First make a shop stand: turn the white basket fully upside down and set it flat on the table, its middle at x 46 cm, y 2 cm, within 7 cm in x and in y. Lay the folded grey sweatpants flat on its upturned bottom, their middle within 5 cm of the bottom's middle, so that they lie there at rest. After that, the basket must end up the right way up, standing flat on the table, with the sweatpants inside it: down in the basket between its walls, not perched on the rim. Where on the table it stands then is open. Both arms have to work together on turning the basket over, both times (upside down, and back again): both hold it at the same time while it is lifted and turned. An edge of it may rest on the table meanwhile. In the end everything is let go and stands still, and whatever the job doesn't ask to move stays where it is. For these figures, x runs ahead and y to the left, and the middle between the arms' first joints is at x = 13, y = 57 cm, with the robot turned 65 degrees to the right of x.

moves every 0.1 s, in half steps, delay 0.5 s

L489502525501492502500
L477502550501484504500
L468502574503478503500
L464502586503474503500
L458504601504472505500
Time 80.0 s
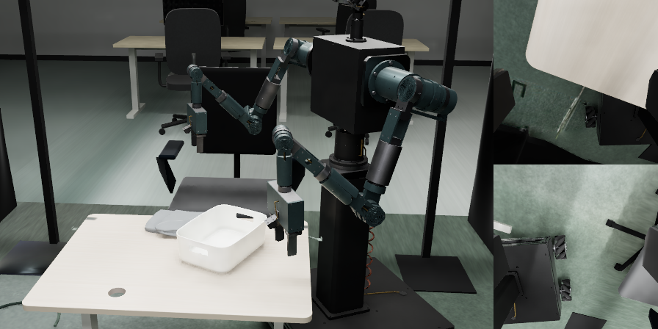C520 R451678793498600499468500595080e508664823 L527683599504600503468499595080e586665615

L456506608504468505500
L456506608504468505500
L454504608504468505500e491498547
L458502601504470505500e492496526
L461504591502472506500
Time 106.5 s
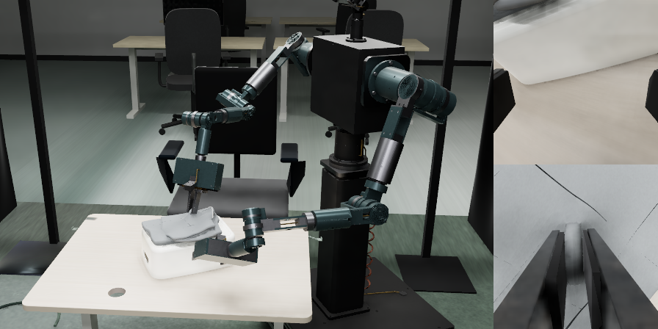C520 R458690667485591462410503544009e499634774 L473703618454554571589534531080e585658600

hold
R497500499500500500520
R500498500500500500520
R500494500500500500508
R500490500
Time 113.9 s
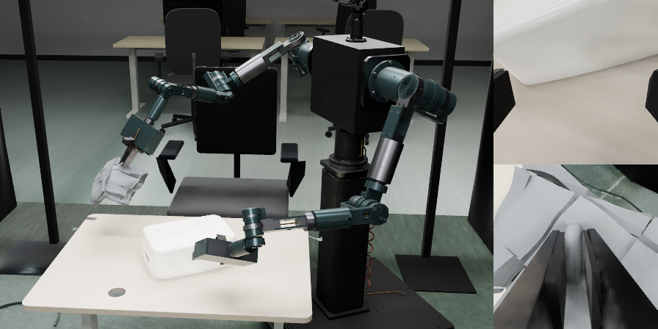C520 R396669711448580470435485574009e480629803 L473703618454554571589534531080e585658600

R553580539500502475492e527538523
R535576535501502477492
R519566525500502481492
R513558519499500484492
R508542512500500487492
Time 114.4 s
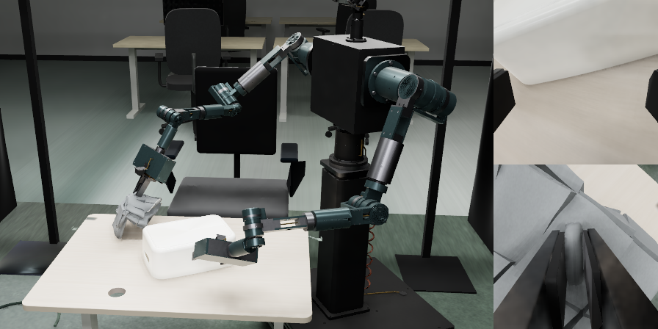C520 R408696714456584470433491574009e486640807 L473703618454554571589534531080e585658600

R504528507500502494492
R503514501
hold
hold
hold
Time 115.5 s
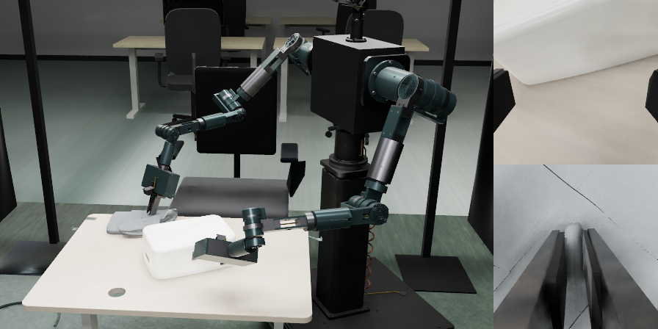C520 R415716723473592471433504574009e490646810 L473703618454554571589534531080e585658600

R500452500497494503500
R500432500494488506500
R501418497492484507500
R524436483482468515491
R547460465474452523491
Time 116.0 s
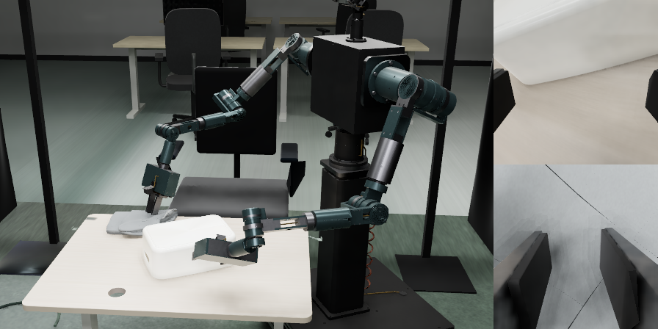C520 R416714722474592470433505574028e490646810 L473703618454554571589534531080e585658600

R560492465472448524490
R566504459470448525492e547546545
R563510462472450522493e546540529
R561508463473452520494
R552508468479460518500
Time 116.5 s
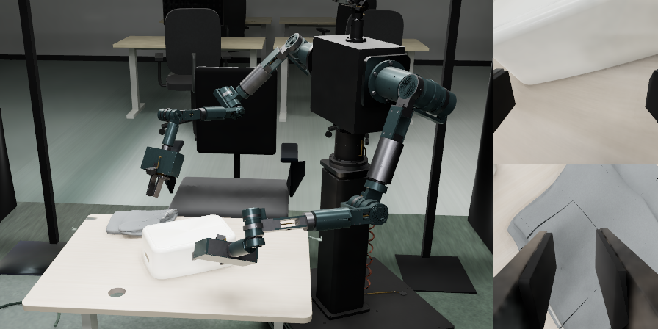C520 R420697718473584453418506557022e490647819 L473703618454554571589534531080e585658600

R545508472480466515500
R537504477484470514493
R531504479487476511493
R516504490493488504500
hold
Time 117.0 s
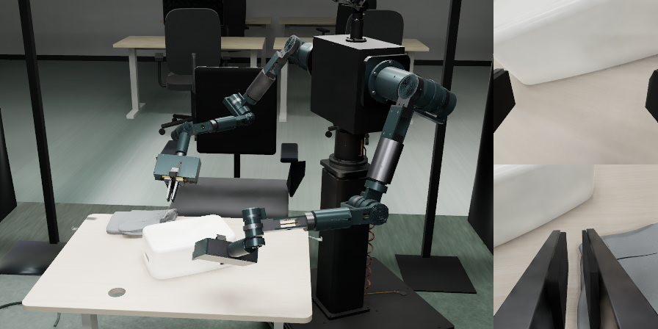C520 R436696707488563423401494511008e500656829 L473703618454554571589534531080e585658600

hold
hold
hold
R497514484 L490510514499500498500
R495528468 L482520529
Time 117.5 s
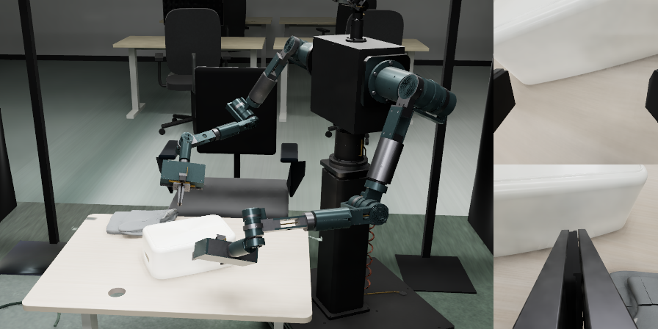C520 R444697702499553415401485492000e503659826 L473703618454554571589534531080e584658600

R497538454 L475528544497500499500
R497544448 L470534550496498499500
R496544451 L474530549
R497538454500502500500 L477526546497500499500
R501524460 L481518538
R507514464 L486510532
R508506474 L489506525
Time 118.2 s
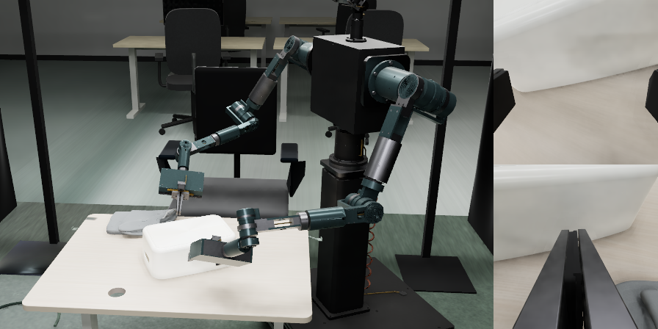C520 R443704696499553415401486492000e504659819 L468707625454555569589534531080e582658603

R507504483 L493502517
R503502491 L496500508
hold
hold
hold
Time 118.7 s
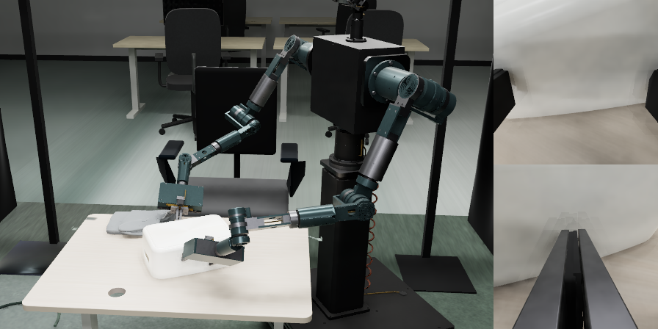C520 R444712685499553415401486493000e504658807 L463713635454557568589534531080e578659609

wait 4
R504486494 L499488509
R507474489 L498476513
R506454494497504492500 L501454510504502492500
R508438497497510484500 L503438508506502485500
R515438501496516476500 L507438508509502482500
R522446503494522468500 L516446511514502474500
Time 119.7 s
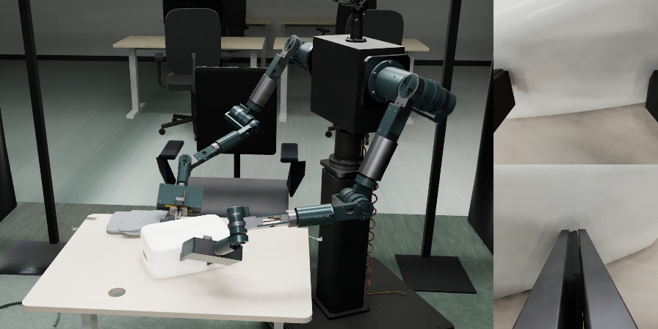C520 R442712684497553415401485494000e504658806 L462713635453558567588534532080e577658609

R529458505491524467500 L523454511514504474500
R535464505491524467500 L525460513515504476500
R539468504489524468500 L527466512516502478500
R540468506485524469500e551532519 L530468513518502479500
R540476507485522467500e558534514 L530470513519502481500
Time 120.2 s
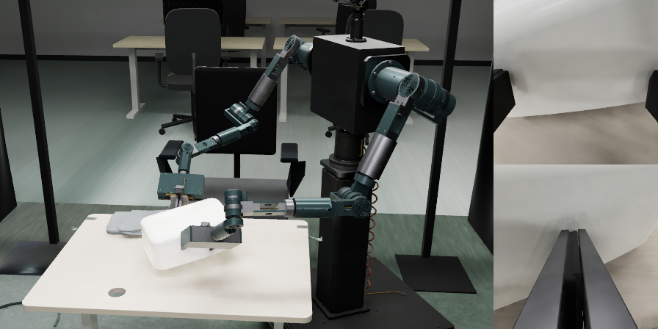C520 R444700684495552415400499505000e504659811 L464701636461560570592518535080e575656607

R540480507483522468500 L530472513519502481500
R539478508483520468500 L530474513519500481500
R539478508482520464500 L530476513518498479500
R537478509480518465500 L532478513521500480500
R539482508478516465500 L530480513521498480500
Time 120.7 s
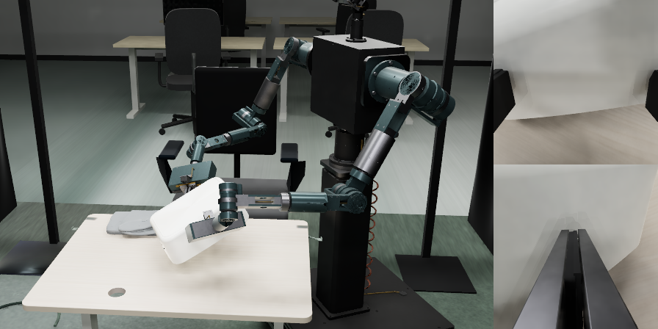C520 R452691686489545411409531527000e513665818 L472692638476555580593489536080e571652604

R537484509478516465500 L527484512519496481500
R537486509477514463500 L530484513521496482500
R534488508477510463500 L527486512521496482500
R534490506477510463500 L525488511521496480500
R533490504477508463500e563510485 L523488511521494480500
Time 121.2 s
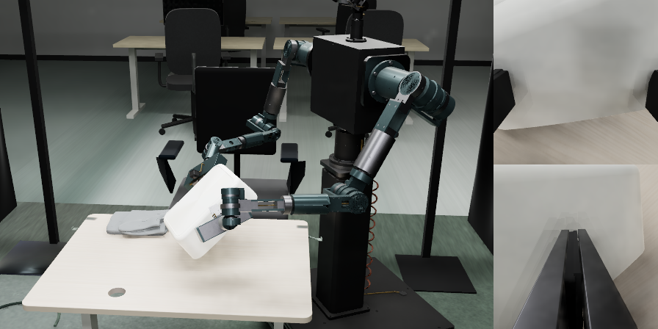C520 R461685689483533407430562535000e527672822 L480685640484543589587464533080e572652604

R530492502477506463500e561508482 L523488511521492480500e521526525
R520498502487502479500 L513494508511496490500e511516521
R510500499 L504498507
R505498496 L499498504
R505498496 L499498504
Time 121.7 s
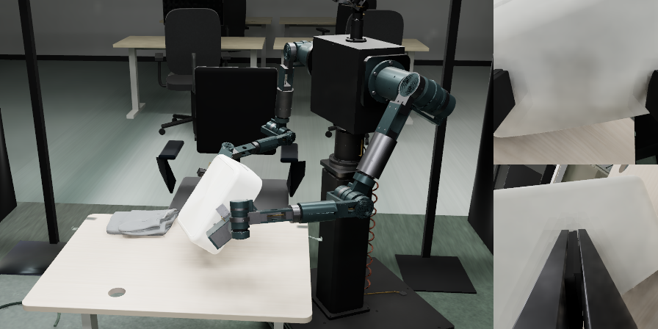C520 R468681692479518404459588525000e542675823 L487681643486528595576442528080e576655605

R506500498 L499498504
R508500497 L499498504
R507498496 L499498504
R505498496 L499498504
R517494501492500482500 L511494507512496492500
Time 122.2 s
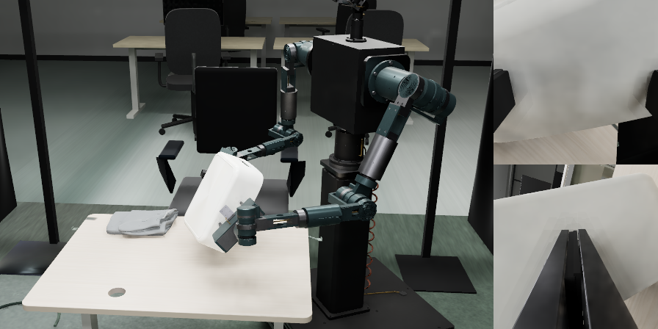C520 R470680692479512403472594518000e549676821 L490680644485522596571434526080e579659608

R527490504484502465500 L520492508521490480500
R529492505485500461500 L524494509525486475500
R529492505489500460500 L522494509526486472500
R524492502498500463500 L520498510524484471500
R524494502505498465500 L520496508524482471500
R520494502509498465500 L519498506524482471500
R518494502512498466500e487500500 L516502505523480467500
R515494501513498468500e489500491 L512498504521478468500
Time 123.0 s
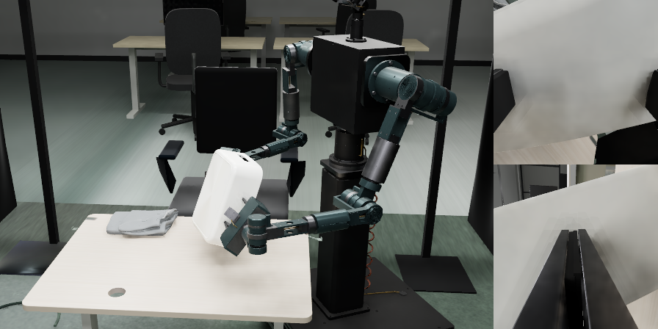C520 R475678693480508402497600508000e553676821 L493678645479509597558421520080e585663612

R511494501513500468500 L512500504519480468500
R510494499512498466500 L512506504518482466500
R508496497512498466500 L509506503518480466500
R506498498514500466500 L508506504516480467500
R503498497512500466500 L506506504514482466500
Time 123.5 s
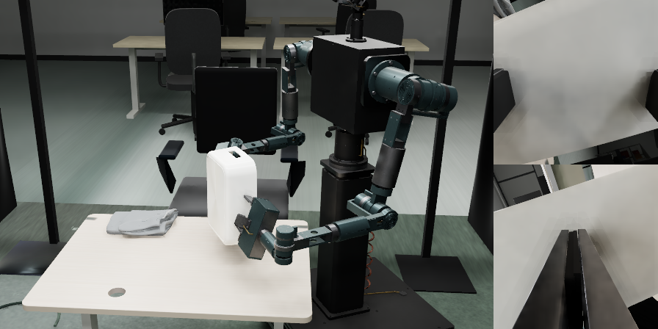C520 R479678694485521403530594516000e550676824 L498677646461497592529405509080e598671622

R501496496506500481500 L504504505506490481500
R501496497 L504500505e515502495
R504496499 L502500506e509500489
R503498497 L502500506
R503498497 L501500504
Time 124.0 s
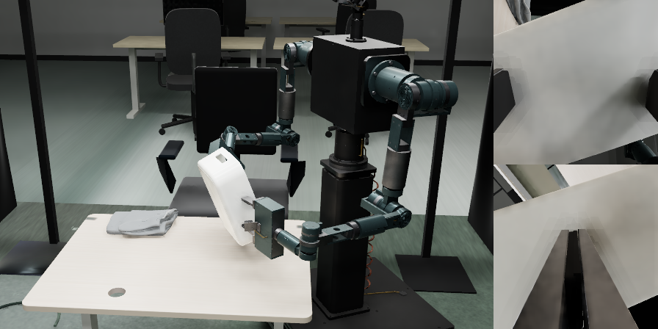C520 R481679695494537407559576527000e545676820 L499678645442498582497400495080e610675633

R504496499 L501500504
R504498499 L499498504
R504498499 L499500504
R504498499 L501500504
R503498497 L501500504
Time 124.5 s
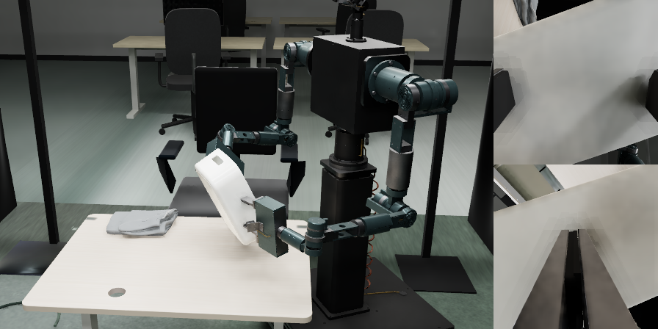C520 R481679695496539408562573528000e542675818 L499678645439500580491401493080e614676635

R505502496505500484500 L501504504505494484500
R506508498511500469500 L501506504510486467500
R501510497512500466500 L501512504509484465500
R501512496511500465500 L499516504509486463500e537502502
R500514494511504463500 L499518504510488461500e532502489
R498518494511508463500 L504524505510490461500
R499522496508512461500 L500526506510490461500
R497524497507516460500 L497528505508492461500
R499528496506518462500 L497528505509494463500e497500478
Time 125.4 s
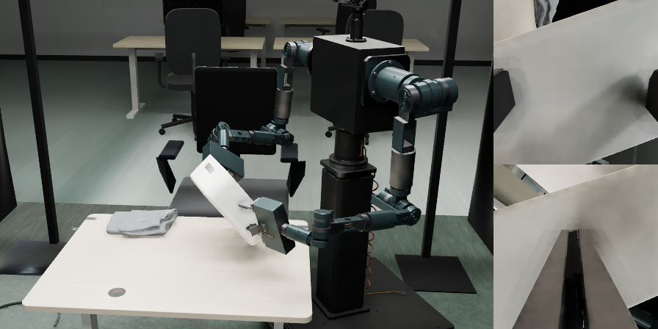C520 R482681695505546411577555533000e538674814 L499681645432510573470406485080e619677639

R499528496505520465500e528502471 L497528505509496465500e495500472
R501536497504522463500e533502474 L497538503508498466500
R501542496502524463500 L495542504508498468500
R501552496502524463500 L495552504510498467500
R501558497503522465500 L494556502510500467500
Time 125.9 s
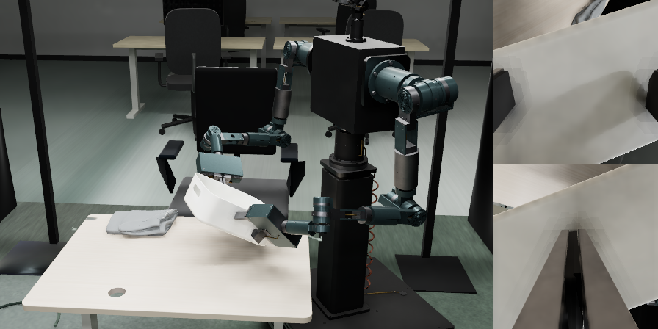C520 R481688695514551415594520527000e536673808 L499689644432530567440425472080e622677638

R502552499503516472500 L497550503507502477500
R501542497501512478500 L496544501505500484500
R502530499501506489500 L498530501503500491500
R503520501e494502515 L501518502
R502512499e489502518 L501512502
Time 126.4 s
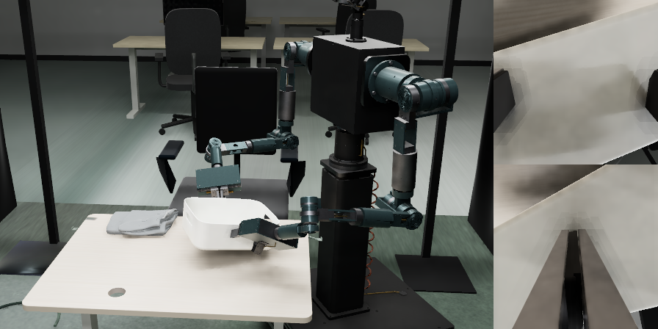C520 R480700694511549414599486504000e543674803 L498701644442545567420452463080e617676632

R502512499 L501510502e504500488
R502504499 L501504504e504500488
L501500502
hold
hold
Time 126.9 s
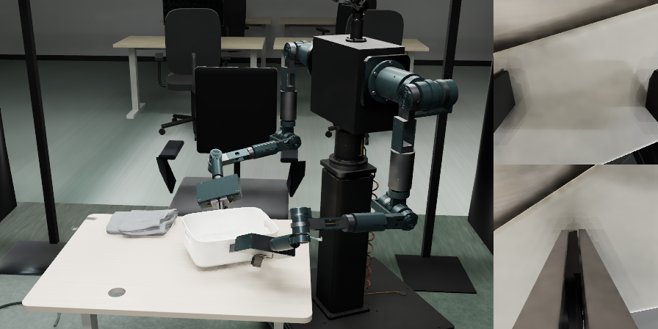C520 R480709694511549413596474497000e545674802 L498710643447549569415462462080e613676630

hold
R497492509 L505500490
R492486520 L509500478
R486468532502496512514 L516492459
R483450544506490523506 L521486442
R474436549508480537500 L525474430
R461426553511472551500 L529460423
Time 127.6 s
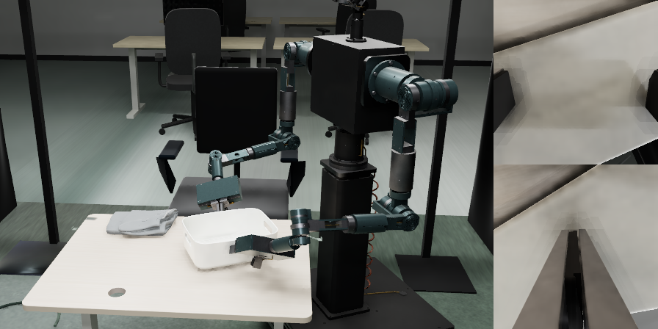C520 R480709694511549413596473497000e544674804 L498711644447549570415462462080e614676628

R446454541515464558507 L525462430
R435478526518458561507 L521466436
R430486519520456561507 L519472449
R432486517520456559505e421466503 L514478459
R430486519518456559507e429464503 L508488478e494498496
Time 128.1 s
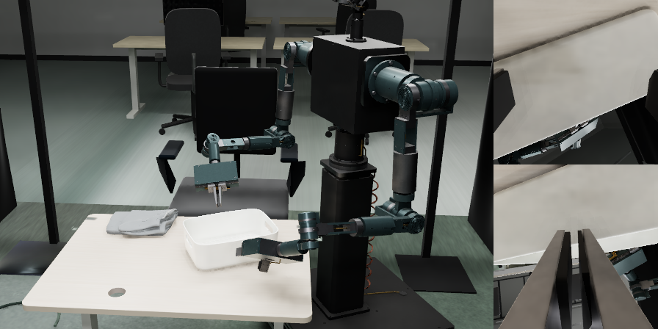C520 R476696704510554417599495509003e537674810 L504706631448548571415463463080e616675621

R432484517518456559506 L502496493e493500504
R430488519520456559506
R432486519521454556505
R432486519524448547506
R430486519529444541505
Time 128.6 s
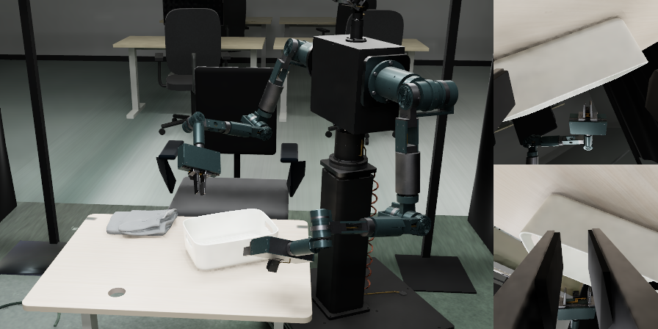C520 R459691711505572431576543549017e515666816 L509699617448548570415462463080e618672613

R430484519530442540506
R434486516530442539505
R434486516529444537506e457444472
R436484515529446535505e466450474
R445486512525454530505
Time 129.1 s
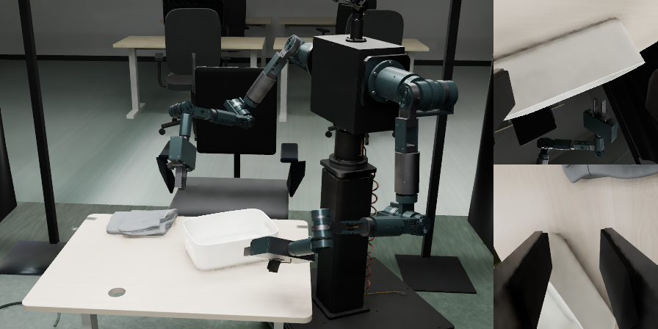C520 R441688716493584446517554582028e498654817 L509698617448548570415462463080e617672613

R453488511522458527500
R463492508516466522500
R466492507515474518500
R485496505508486510500
hold
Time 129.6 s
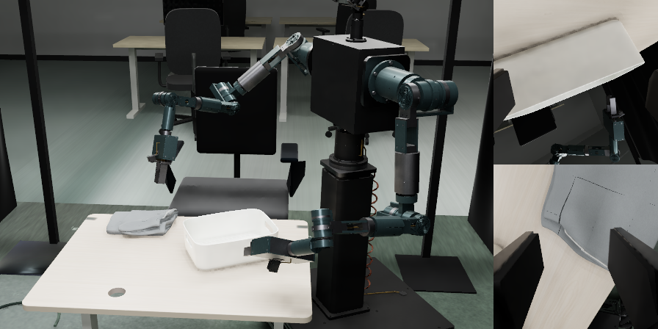C520 R423685721485593466455524586039e484639812 L509698617448548570415462463080e617672613

hold
hold
hold
R498528501
R498558501500498500500
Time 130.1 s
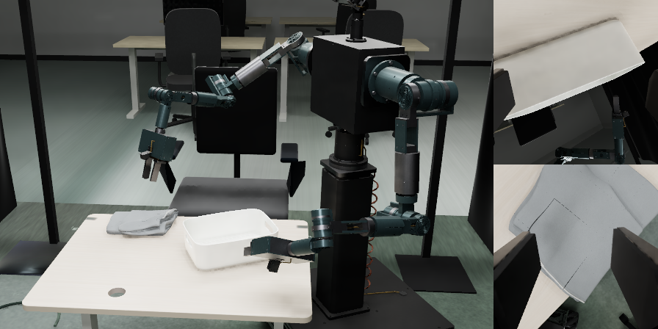C520 R416683723478594474433505574042e481633810 L509698617448548570415462463080e617672613

R501584504501496497500
R501596502501494497500
R501592502
R503586501
R503570501
R503556501
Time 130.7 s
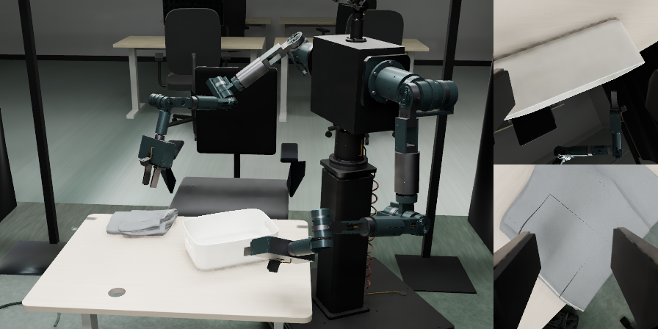C520 R415691723478594473433505574042e482635810 L509698617448548570415462463080e617672613

R503540501
R503528501e512514492
R502512499500498500460e509510495
R501502497498500501460
R500502500500500500480
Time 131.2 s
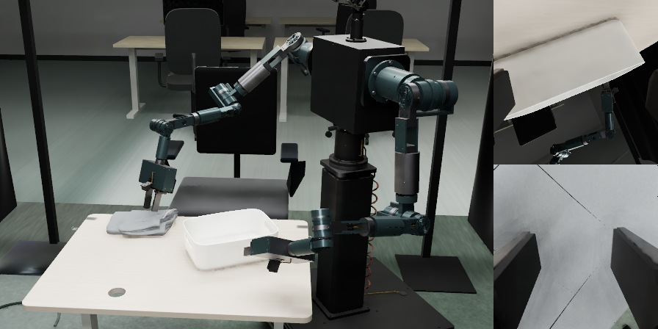C520 R415713724479594473431505572042e486640808 L509698617448548570415462463080e617672613

R501502502500500500492
R500500500500500500492
R500500500500500500492
hold
hold
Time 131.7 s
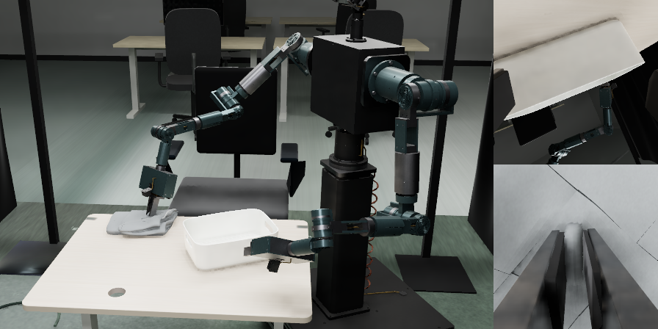C520 R415717722479594472431506572009e488642806 L509698617448548570415462463080e617672613

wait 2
R500482500501498502492
R500462500
R499440498499496503492
R498424501499496504492
R496404501498496507492
R497392499498494507492
R496388499498494507492
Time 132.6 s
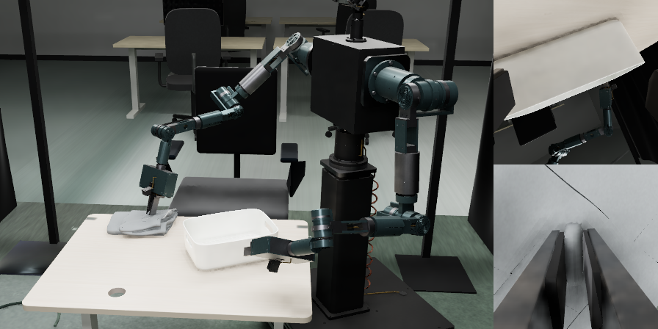C520 R415715723478594472430505572009e488642807 L509698617448548570415462463080e617672613

R496384499498494507492
R496386499498494507492e484474497
R496386499498494507492e484474491
R511390488498494507492
R522390478498492507492
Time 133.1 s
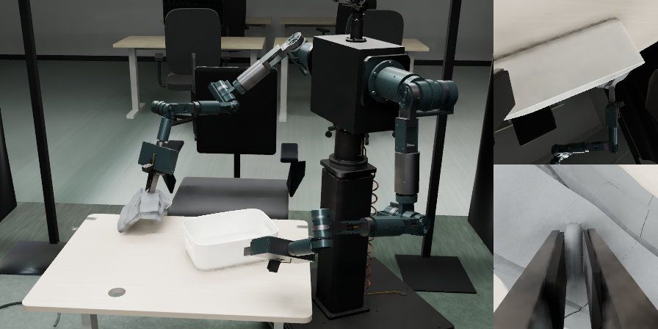C520 R415692723476592471427502568009e484638812 L509698617448548570415462463080e617672613

R550426456496492508492
R574458437497492509492
R585488431499492509492
R589502426498492507492
R592508427497490505492e530528450
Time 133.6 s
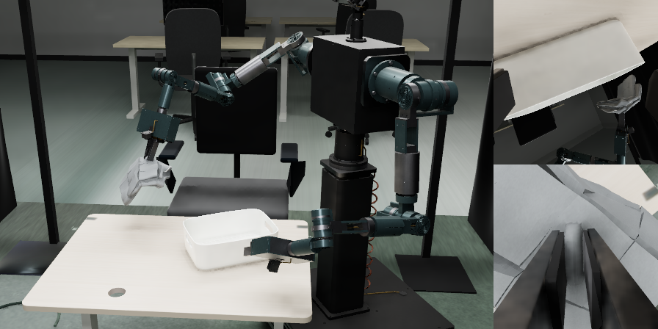C520 R416662723472591469423498563009e479631811 L509698617448548570415462463080e617672613

R590506430498492507492e532526449
R592508427500494506492
R593506425498492507492
R592506427497490505492
R592508427497492505492
